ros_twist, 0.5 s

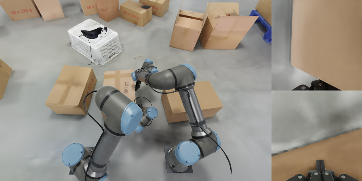R 632 -35 86, -43 37 -83, -89 -3 45, 0. L 391 -47 115, 46 32 -83, 87 4 50, 0. Camera -153 -23 1222, 56 -1 -83, -1 -100 0

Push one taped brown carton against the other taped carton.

right_twist: {linear: {x: -0.003, y: 0.009, z: 0.001}, angular: {x: 0.00, y: 0.03, z: -0.02}}
right_gripper: {position: 0.000}
left_twist: {linear: {x: -0.003, y: 0.014, z: 0.007}, angular: {x: -0.01, y: 0.01, z: -0.04}}
left_gripper: {position: 0.000}
